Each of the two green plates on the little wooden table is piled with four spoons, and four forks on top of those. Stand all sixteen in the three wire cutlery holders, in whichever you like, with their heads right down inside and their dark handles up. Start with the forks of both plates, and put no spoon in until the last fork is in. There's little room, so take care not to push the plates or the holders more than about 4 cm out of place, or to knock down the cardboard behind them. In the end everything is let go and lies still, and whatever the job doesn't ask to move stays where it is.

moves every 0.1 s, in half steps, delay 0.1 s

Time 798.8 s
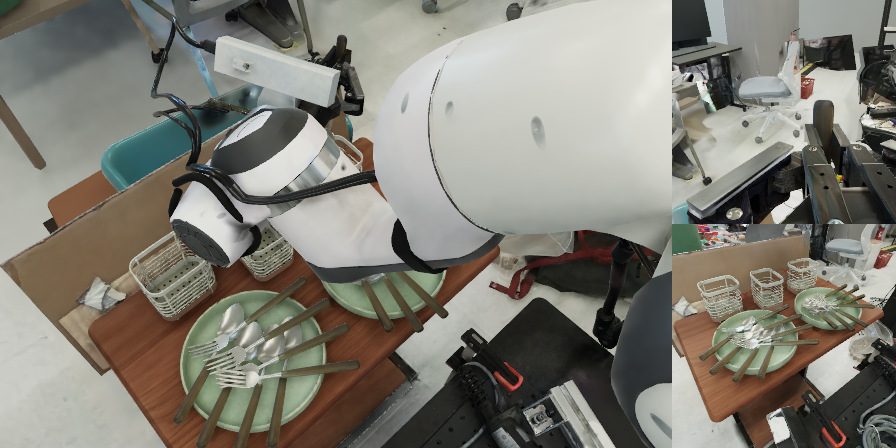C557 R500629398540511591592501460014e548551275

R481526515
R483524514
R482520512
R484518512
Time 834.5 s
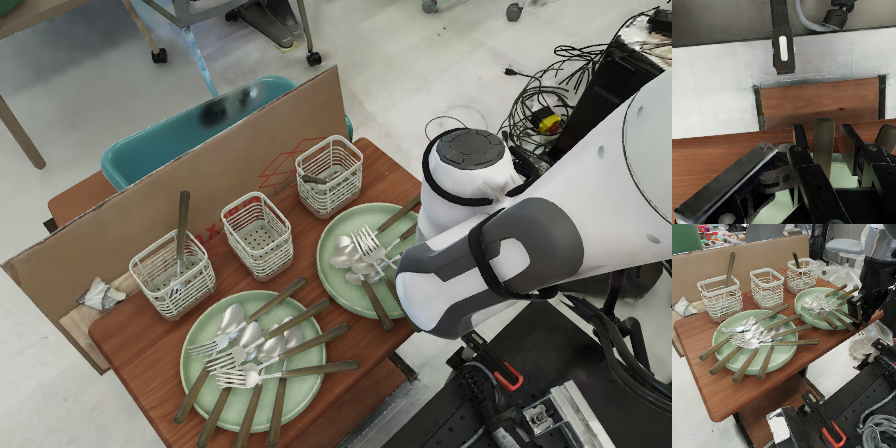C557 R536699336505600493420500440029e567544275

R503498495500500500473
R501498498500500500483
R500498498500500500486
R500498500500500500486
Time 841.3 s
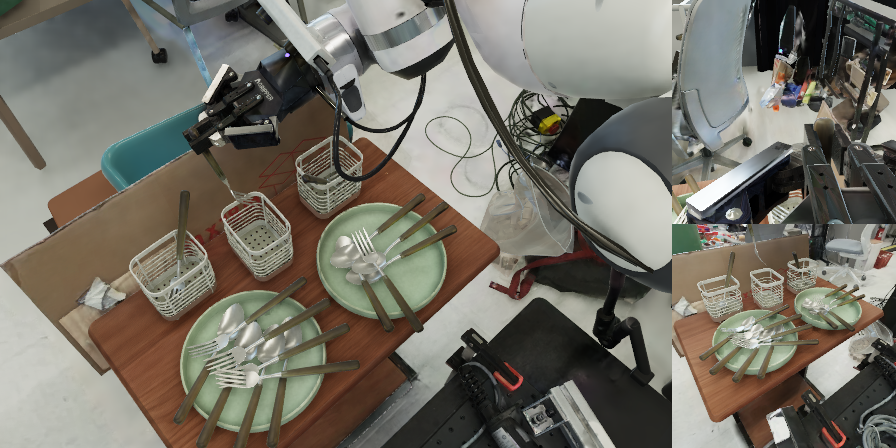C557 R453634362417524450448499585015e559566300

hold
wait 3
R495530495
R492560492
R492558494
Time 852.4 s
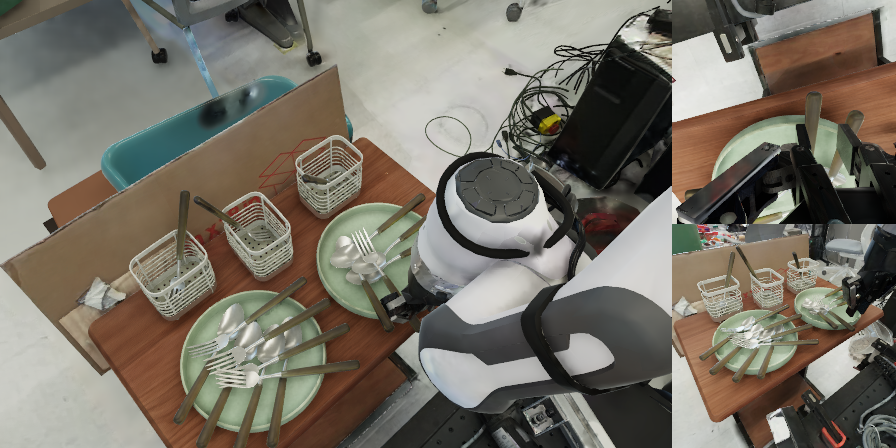C557 R527686331494599513410500457027e574537259

R499556502
R497544507
R496536509
R496532511
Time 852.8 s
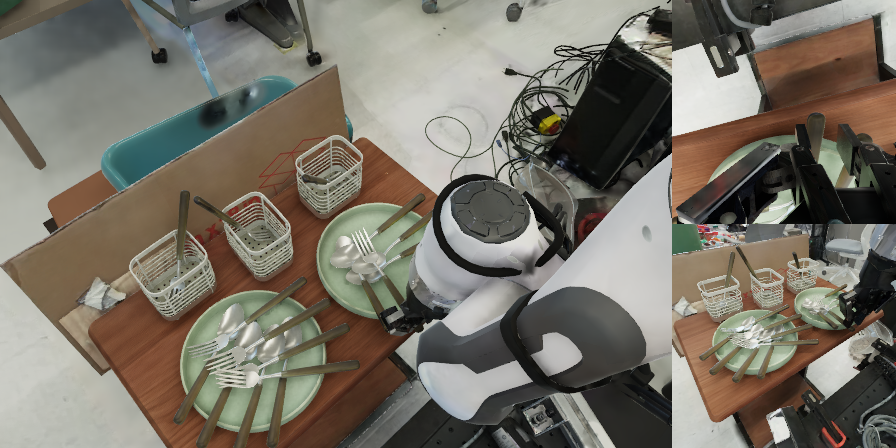C557 R527693329494599512410500456027e570540265

R497530513
R497526513
R497526513
R499526515
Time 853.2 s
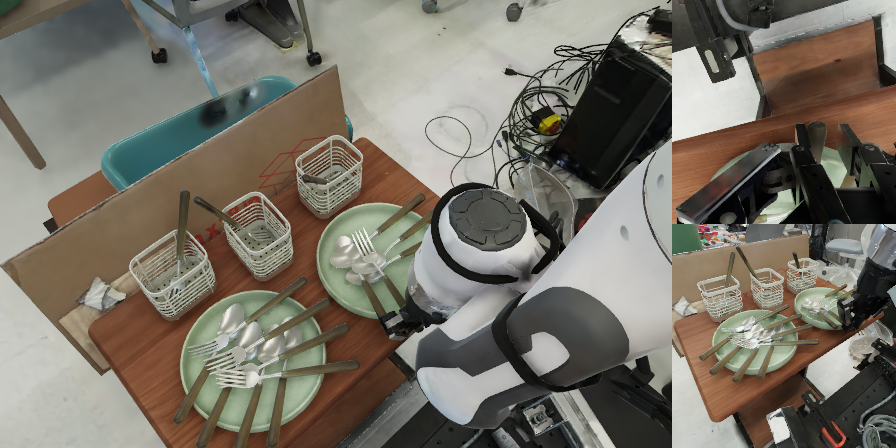C557 R527696329494599512410500456027e568541268

R499522515
R499518515502506501500
R499512513502506501500
R499510513502506501500
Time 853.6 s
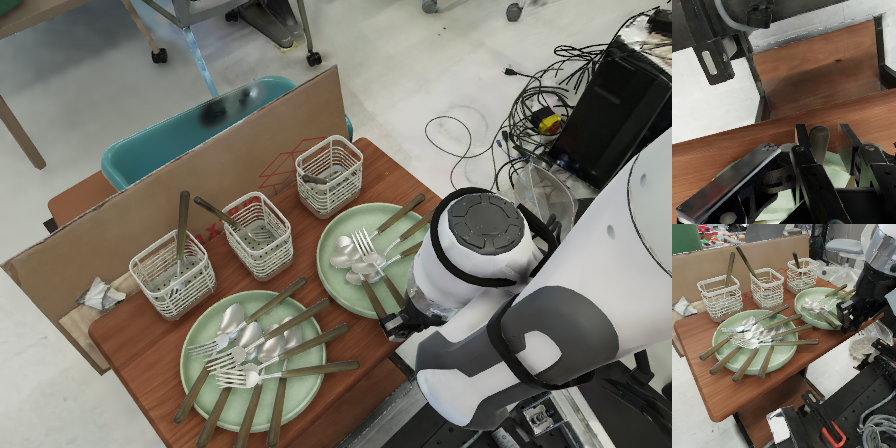C557 R527697329494599512410500456027e567542269

R498508511
R496508509
R496508507
R495508505
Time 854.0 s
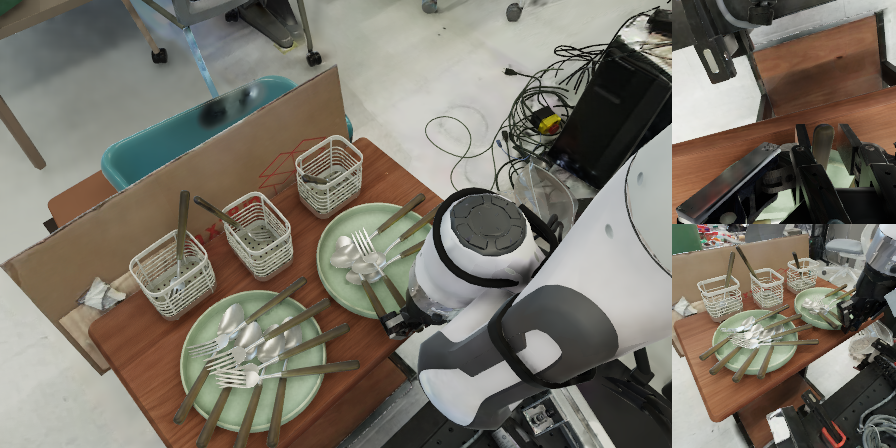C557 R527698330494599513410500457027e566542270

R497504503
hold
hold
hold
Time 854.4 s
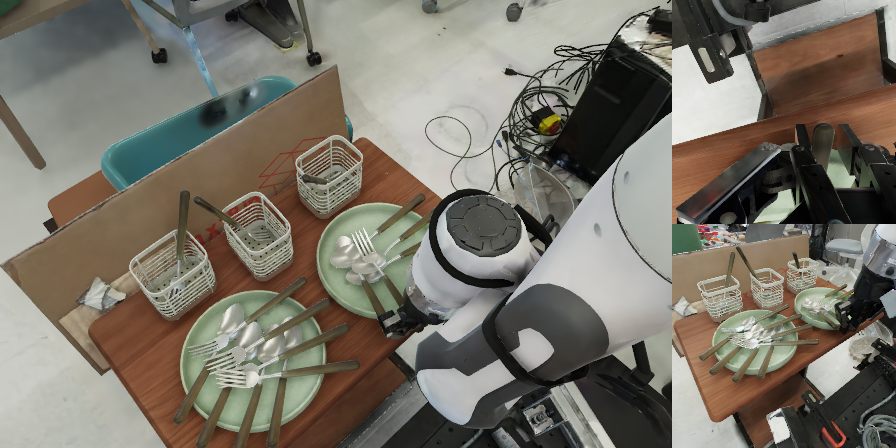C557 R527699331494599513409500458027e565543271

hold
hold
R502498500500500500473
R502498500500500500473
R502498500500500500476
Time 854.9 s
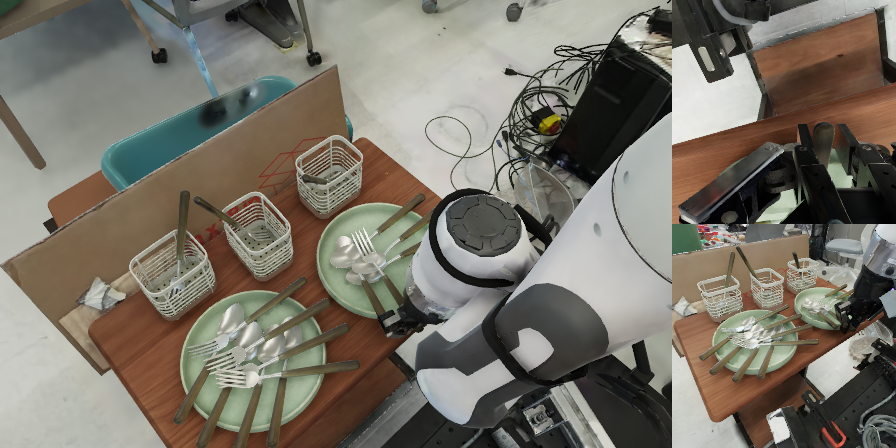C557 R527699331494599513409500458020e565543271

R501498498500500500485
R500496498500500500486
R500496498500500500486
R501474496
R503452495
R504414491498504499490
R507384484493510497490
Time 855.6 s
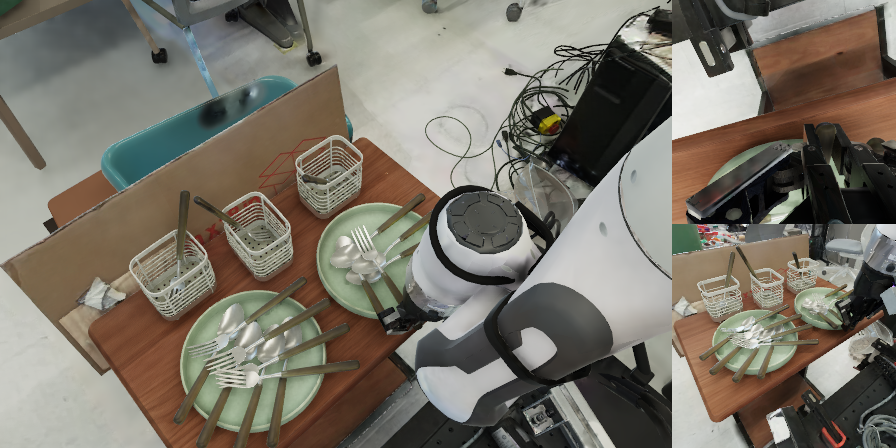C557 R527697332494599513409500458015e567542269

R504370481485522495490
R495368481478534493490
R482378484472540492490
R471392490468542493490
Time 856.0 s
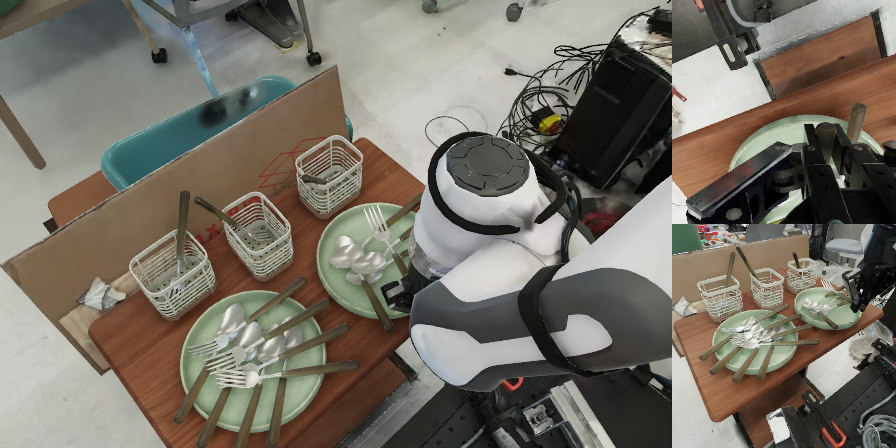C557 R528680331498600507405501469015e576537257

R460404497464542496490
R452414505462542496490
R445422511460542497490
R438426516459542499490
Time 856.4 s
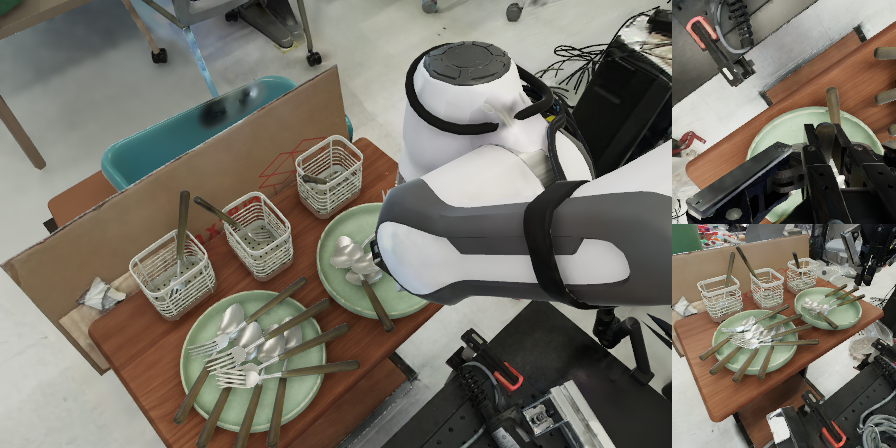C557 R524665332501600492401500490015e579536253

R433434522457542502490
R433438528458542504490
R432442532456542506490
R430440535456542506490
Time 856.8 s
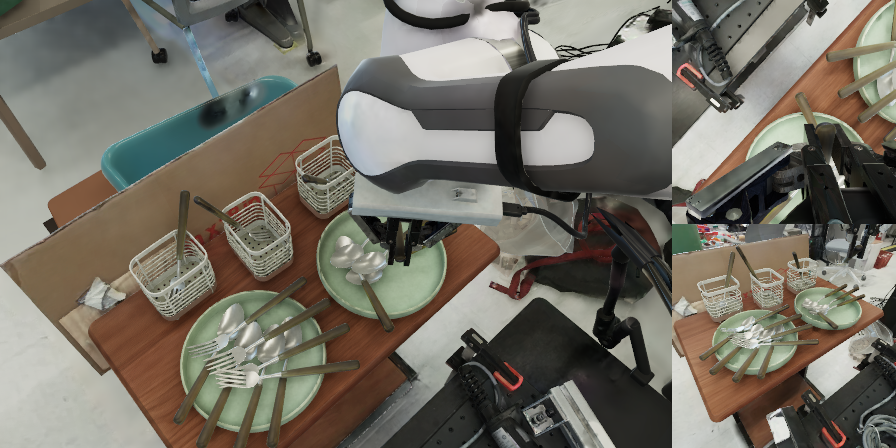C557 R517653334496597475401499512015e575537257

R427440538457542510490
R423440539458542512490
R421442539458542514490
R419444539459542516490
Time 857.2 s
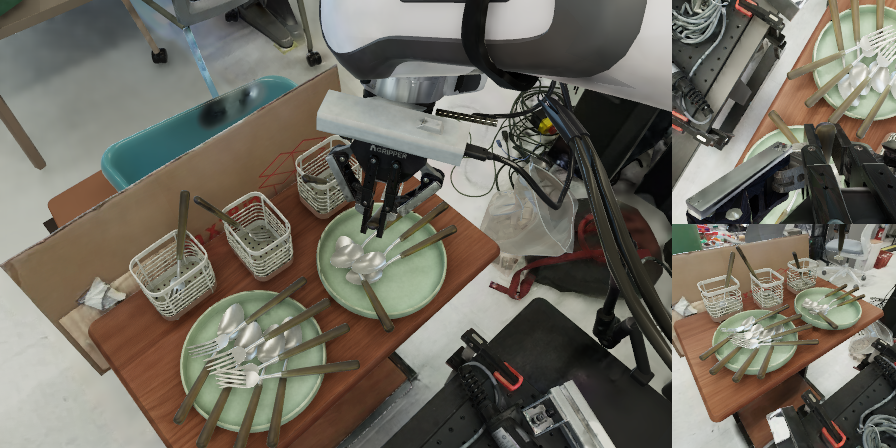C557 R508644339485591460406499533015e570540266

R415446542461540517490
R413446543462540521490
R410450544462540523490
R410452546463540525490
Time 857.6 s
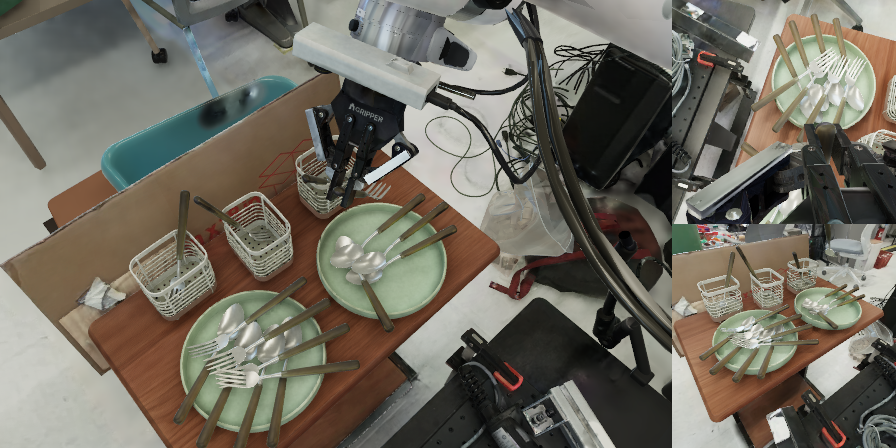C557 R498636344468581451415499553015e567543274

R408458548465540527490
R407462548466540529490
R407468548468540530490
R405472549468540530490
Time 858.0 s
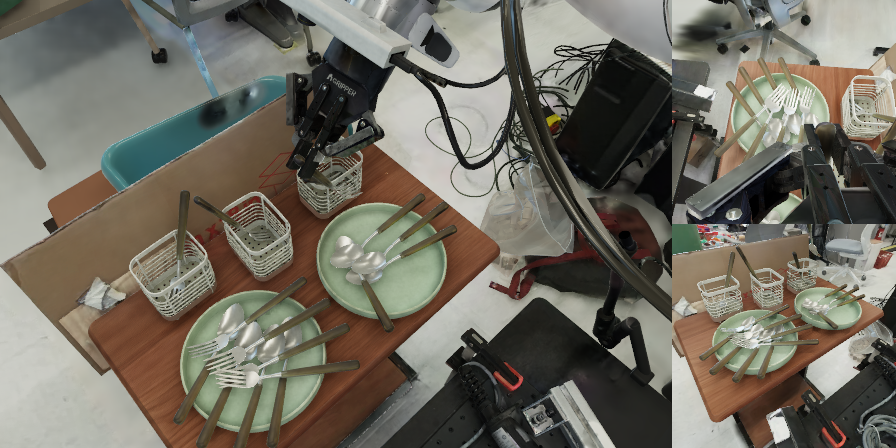C557 R486631350449569449429499571015e565547280

R404480553472540531490
R403486558475542533490
R404490555477540534490
R413492551481536531490
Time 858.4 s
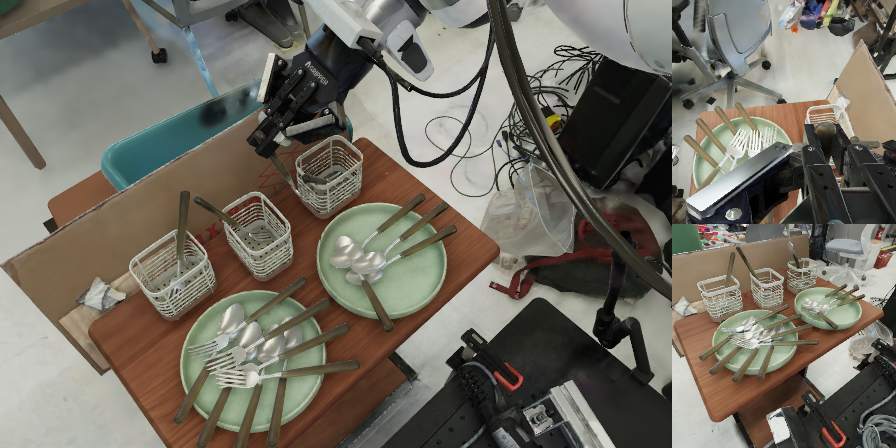C557 R473629357430555454445500584015e563550284

R428494542484530526490
R440498534487522522490
R449498528490516519490
R457498526491510516490
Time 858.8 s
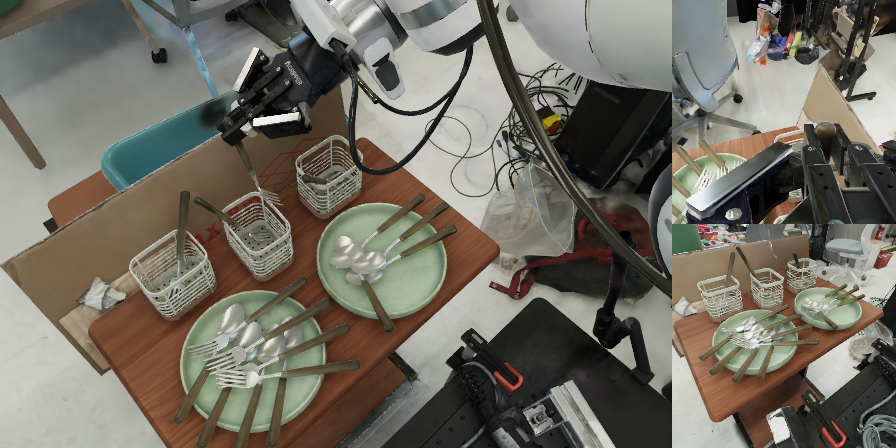C557 R464629362419544461457500590015e561553287

R463498525493508514490
R471500523496506511490
R474504522496506511490
R478506520498504511490
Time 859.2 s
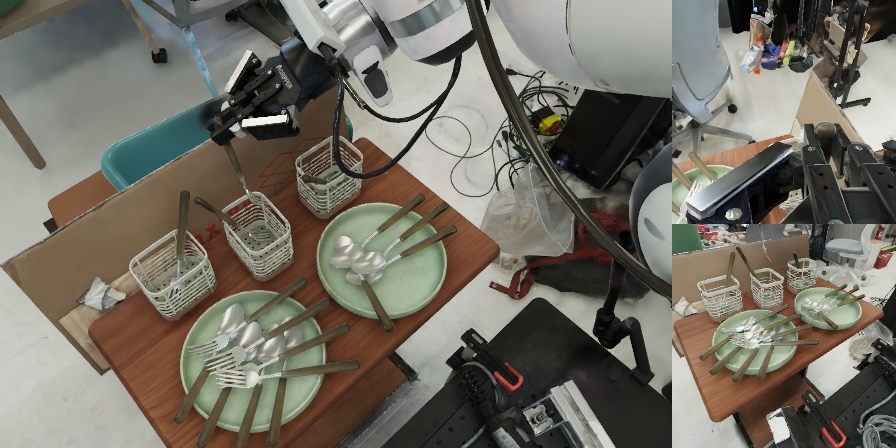C557 R461631363417541462459501591015e560554288

R480502519498504511490
R481504517498502511490
R483504516498502511490
R485500516500502510490
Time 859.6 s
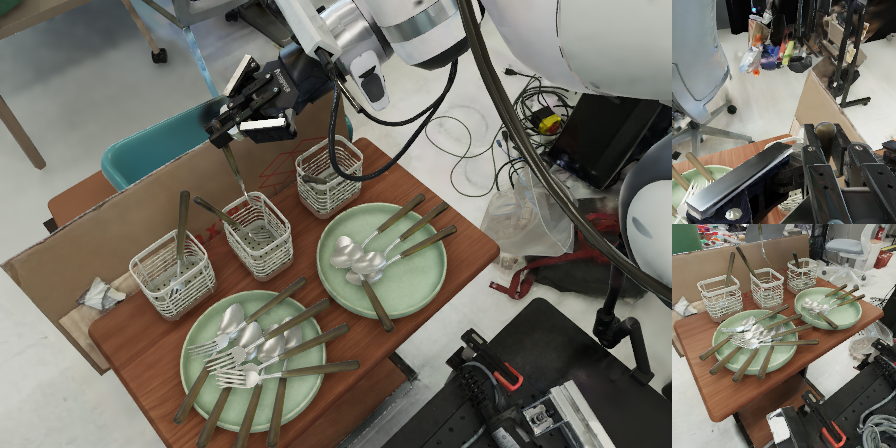C557 R460633364417541462460502591015e559555289

R485496514500502510490
R485492514500502510490
R485492514500502510490
R485492514500502510490
R485492514500502510490
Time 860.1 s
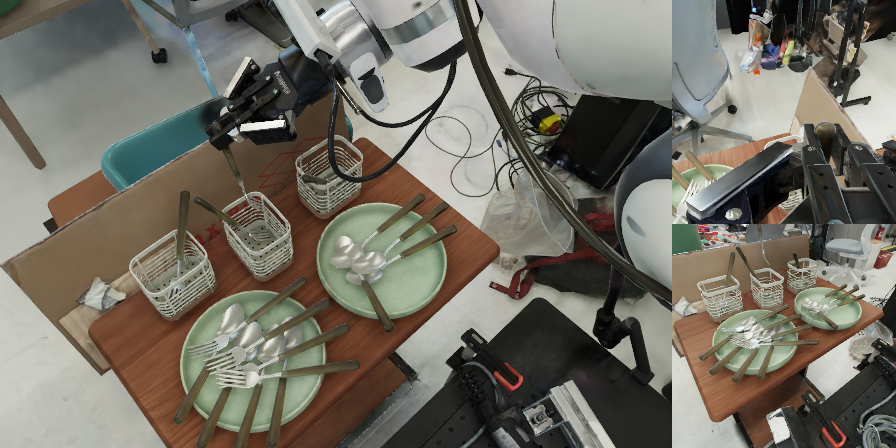C557 R460633364417541462460502591015e559556290

R489494513500502508490
R492498510501502506490
R495500505
hold
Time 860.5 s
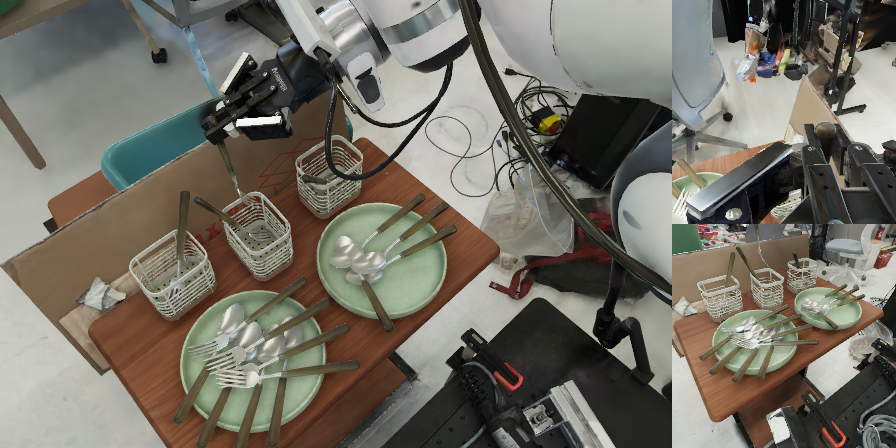C557 R458633366415538463461501592015e559557291

hold
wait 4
R495528497
R488558494501500498490
R493584497
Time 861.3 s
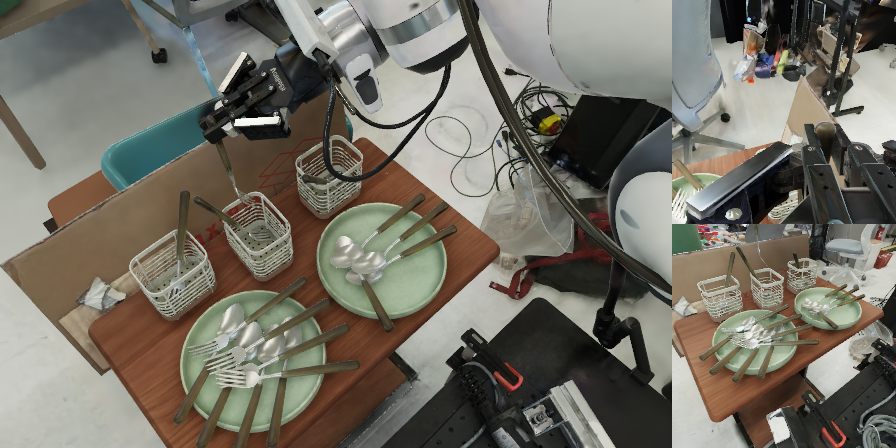C557 R458634366415538464461500592015e559557292

R498594499
R502586501
R505570503
R505554503
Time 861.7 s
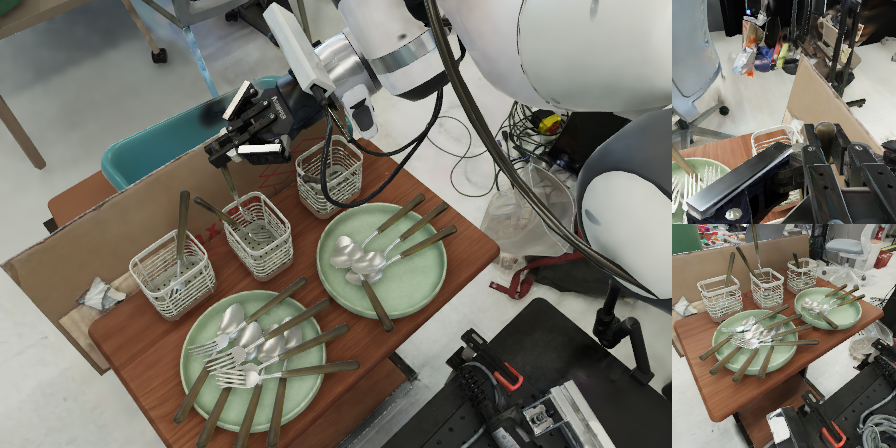C557 R457646366415538464461500592015e557561295

R503540505
R503526505
R501522506
R501518506
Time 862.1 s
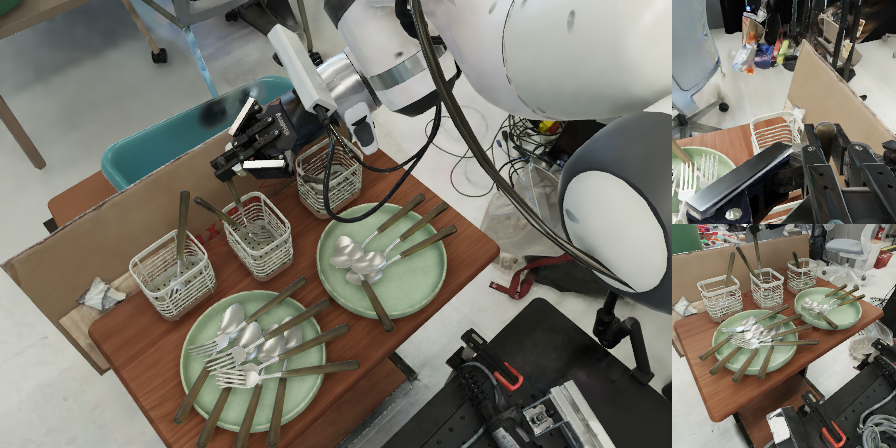C557 R458653366415539464461500592015e556564297

R499520504
R499518504
R502518501
R504518499
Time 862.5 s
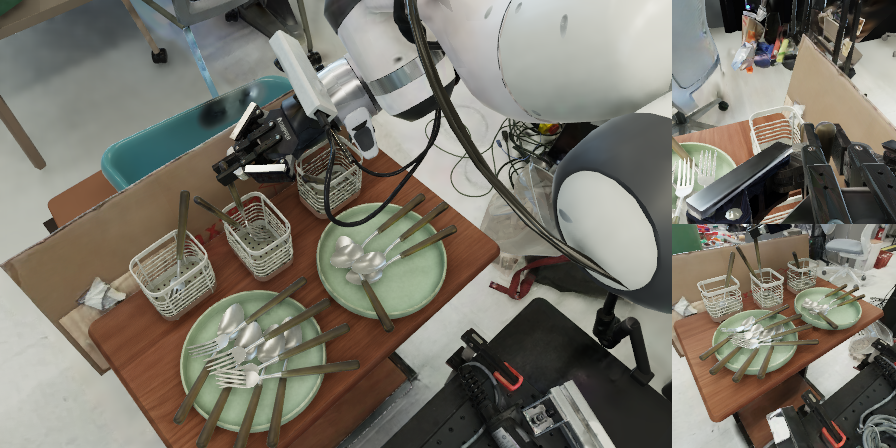C557 R458655366415539464461500592015e556565298

R505514497
R504510499
R503506497
R501504498
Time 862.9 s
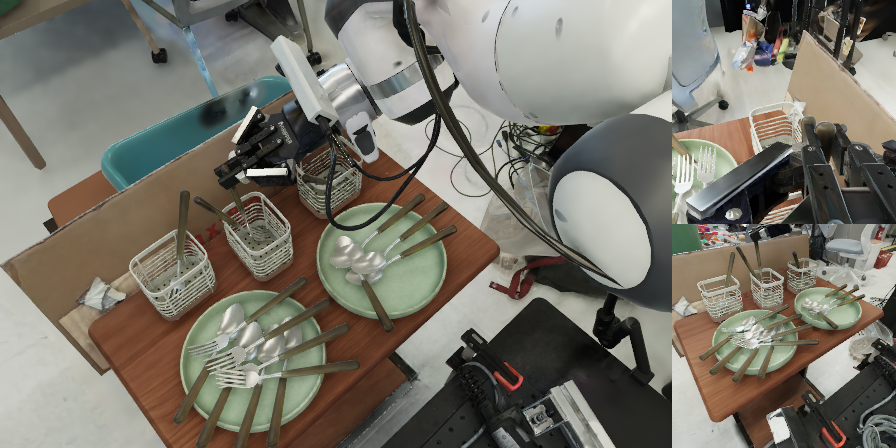C557 R458657366415539464461500592015e556566299

R501502498
R501502498
R501504498
R501504498
R503502497
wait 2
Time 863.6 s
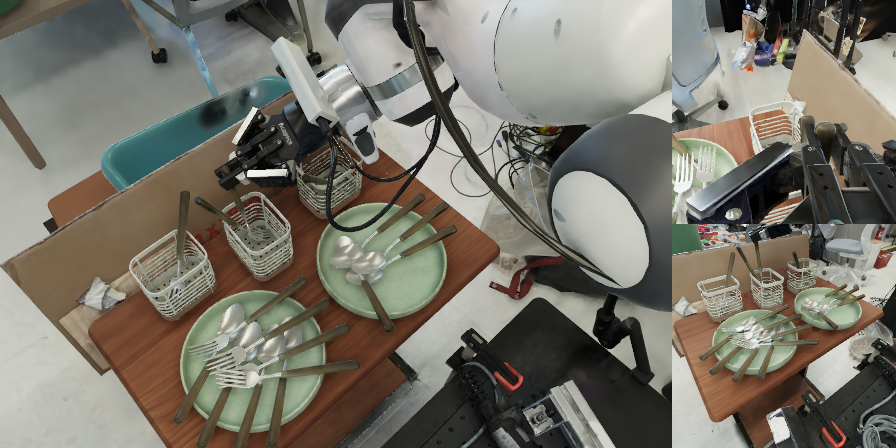C557 R458657366415538464461500592015e556566299

hold
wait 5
R500498498498500500516
R500496498498500500516
R502494500500500500516
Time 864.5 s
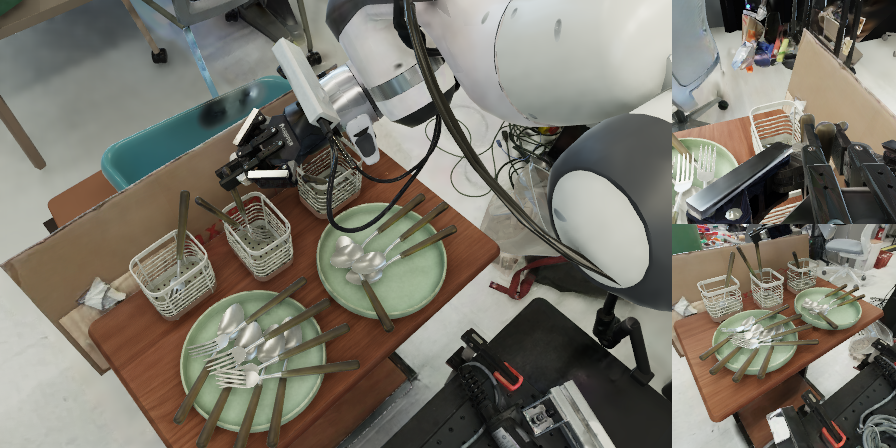C557 R459657366415538464461500592019e556566299

R504494499500500500507
R519468504
R535444508500500498500
R553434488504502489500
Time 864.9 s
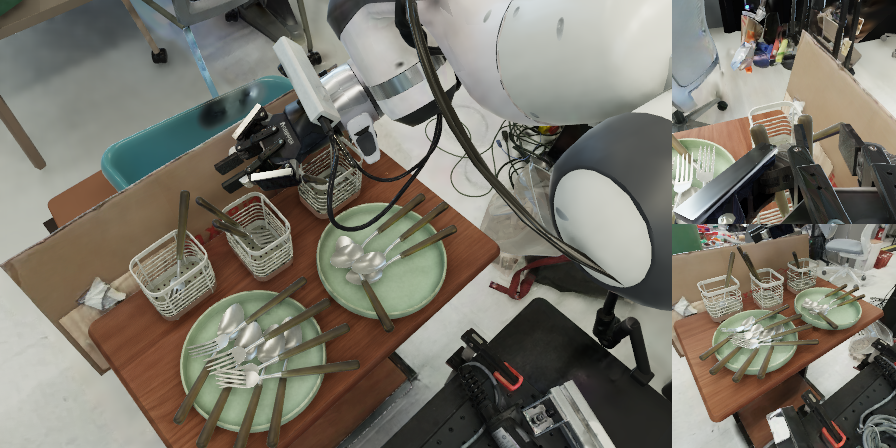C557 R459656367415538464461499592030e556565298

R567436462505504478500
R574448438505506470500
R574466421508510463515
R571480409509512461515
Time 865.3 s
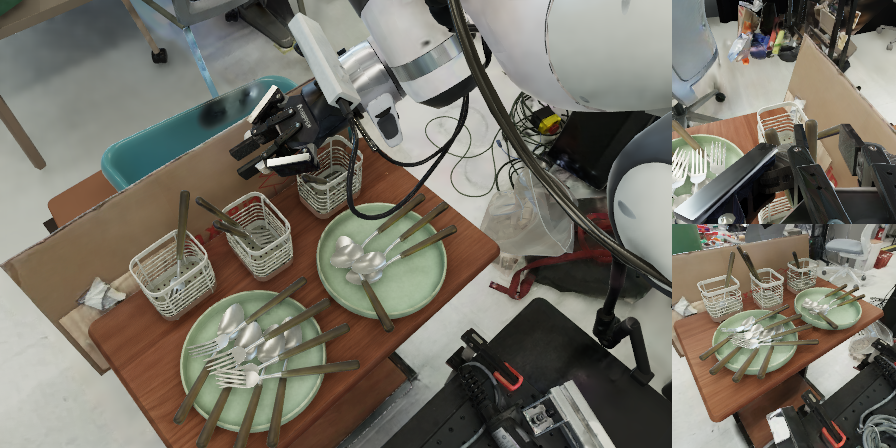C557 R467648365416544468463498593032e561556291

R570492402509512459512
R569500398509514459500
R569506400509514459500
R570510404507516461500
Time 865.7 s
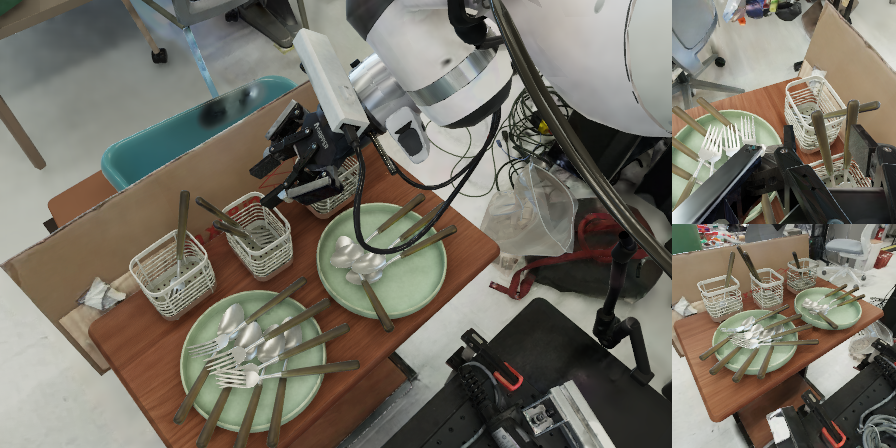C557 R475647352424560475467498594045e566545276

R569516408507516461500
R567520410507516461500
R564524413508516463500
R559528417508516463500
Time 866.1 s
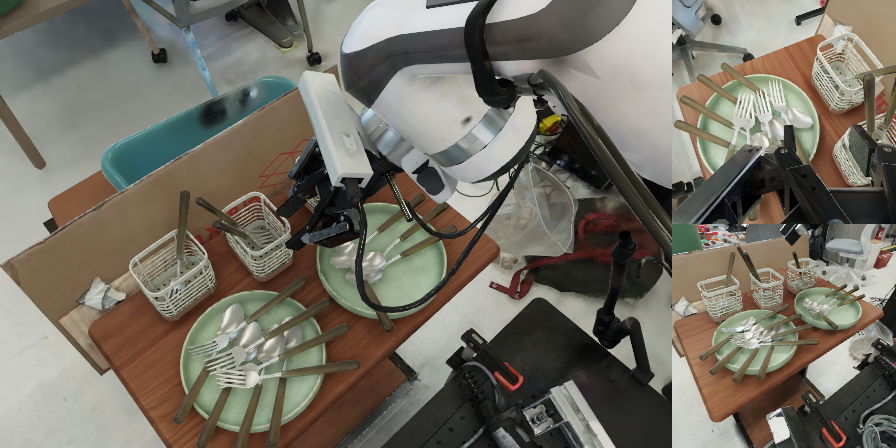C557 R484651339435574482473500596045e571539262

R555532419508516463500
R554536422508516463500
R551540427508516463500
R548544431508516465500
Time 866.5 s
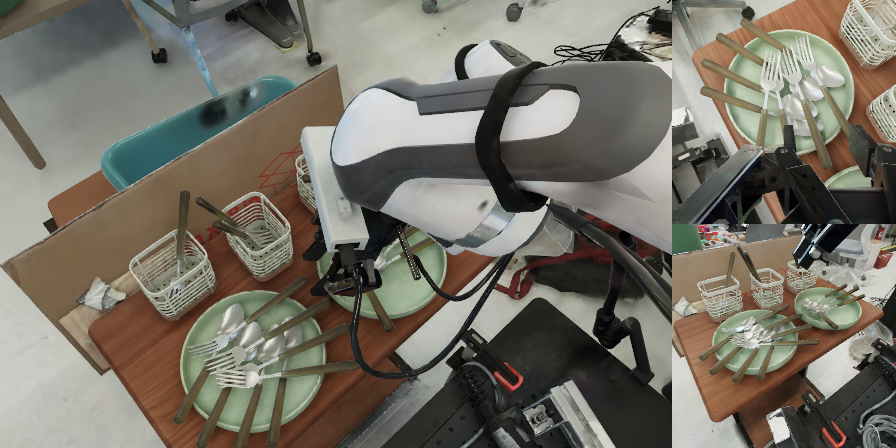C557 R492658327449585488479501598045e576536253

R544546434508516465500
R536552444507514468500
R529554456505514470500
R519552469504512474500
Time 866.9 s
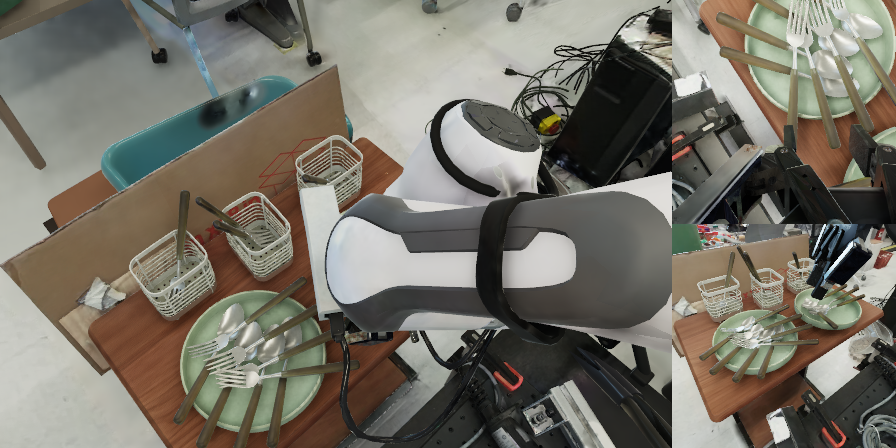C557 R499667317465593494485501599045e577535248

R511536485504510483500
R501534498503508487500
R496534507502508491500
R493534512503506493500
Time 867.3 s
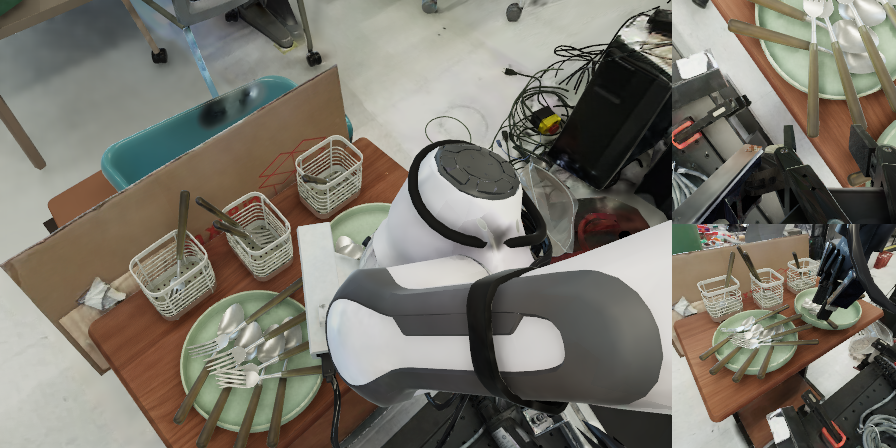C557 R502673312473596496488500599045e576535248

R491532512501506496500
R489528513
R489524513
R486522511
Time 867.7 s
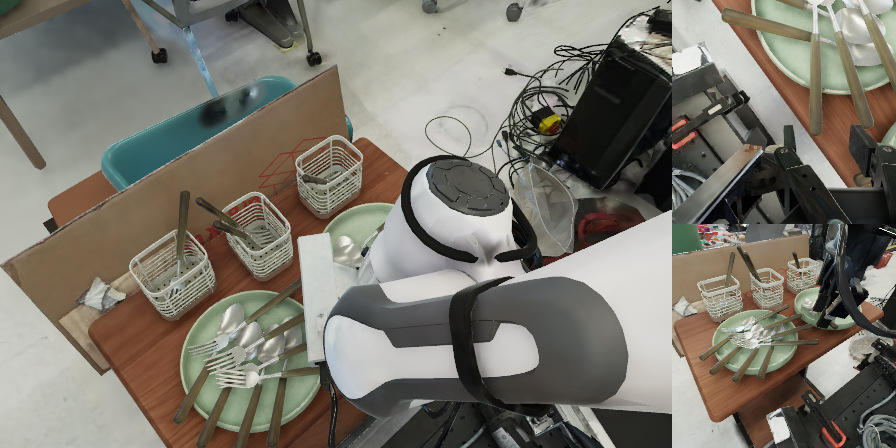C557 R503678312475597497489500599045e573536250

R484516512
R484516510
R482514510
R482510510
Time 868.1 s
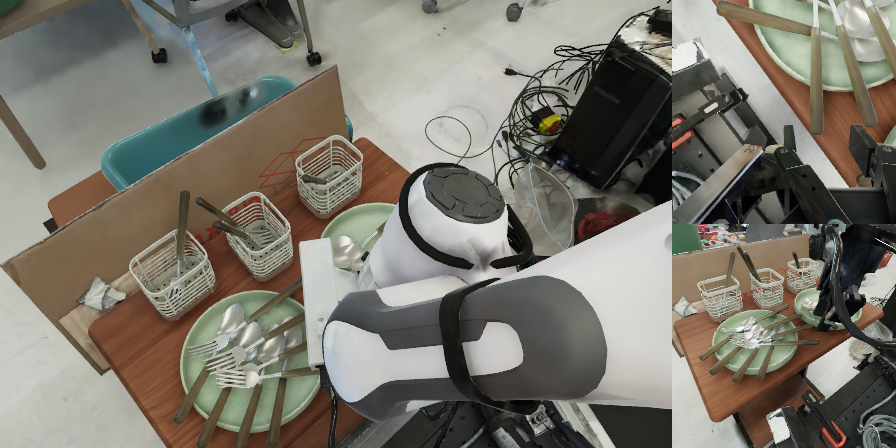C557 R504680312476597497490500599045e572536252

R482506510
R480504511
R480502511
R480500511
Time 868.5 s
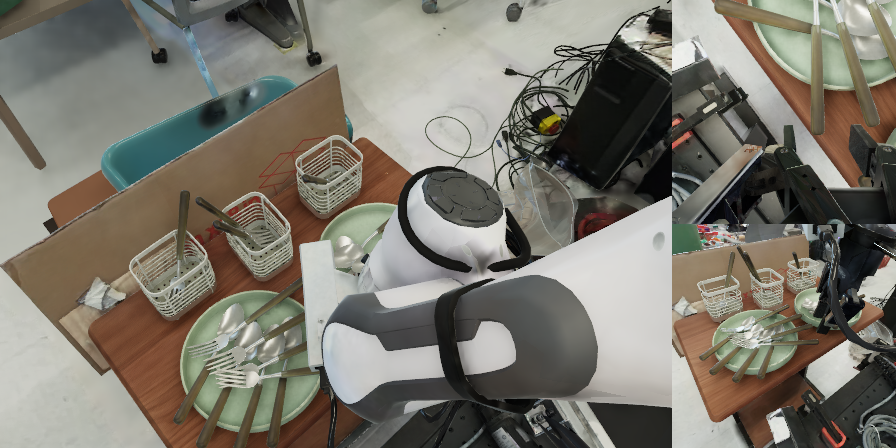C557 R504681312477597498490500600045e571537253

R479500509
R483500506
R487500505
R494502501
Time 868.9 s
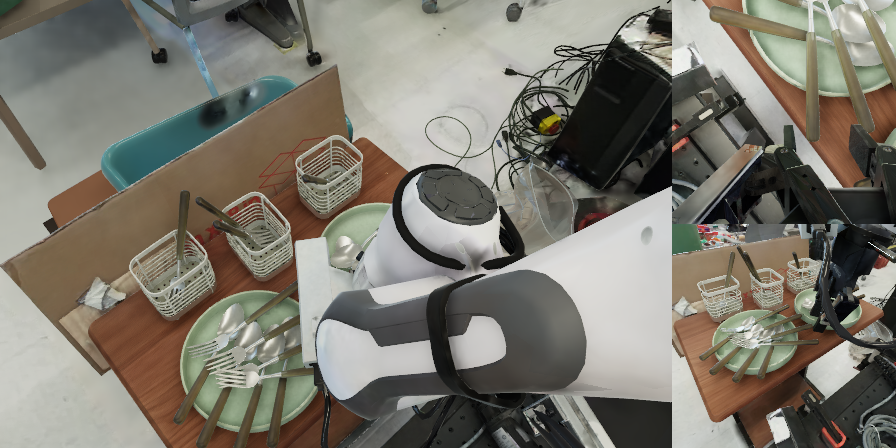C557 R502681313476597498491500600045e570537254

hold
hold
hold
R502498501
